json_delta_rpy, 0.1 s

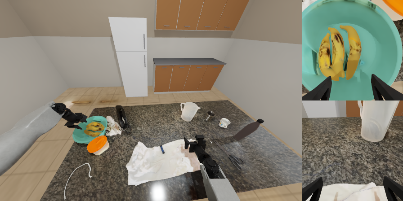R 449 -259 119, 93 -1 -37, -1 -100 1, 90. L 553 570 167, 8 -22 -97, -98 14 -11, 57. Base. Camera 154 59 743, 77 -3 -64, -3 -100 1

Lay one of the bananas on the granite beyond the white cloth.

{"right": {"grip": 0.99}, "left": {"position": {"x": -0.9, "y": 3.2, "z": -6.7}, "rotation": {"roll": 0.7, "pitch": 1.0, "yaw": -1.1}, "grip": 0.57}}
